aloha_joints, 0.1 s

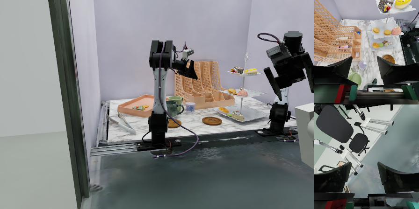R joints 140 61 62 -21 -5 27, -282 -91 297, -76 56 -34, 65 61 -45, 88. L joints -23 100 85 -16 57 28, 375 12 240, 11 -95 -29, -99 -11 -1, 84. Camera -875 492 478, 93 -19 -30, -20 -98 0
[-0.399, 1.746, 1.480, -0.282, 1.002, 0.490, 0.95, 2.445, 1.069, 1.082, -0.361, -0.084, 0.463, 1.00]

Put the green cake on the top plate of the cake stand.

[-0.229, 1.692, 1.452, -0.586, 0.847, 0.602, 0.95, 2.445, 1.069, 1.082, -0.361, -0.084, 0.463, 1.00]
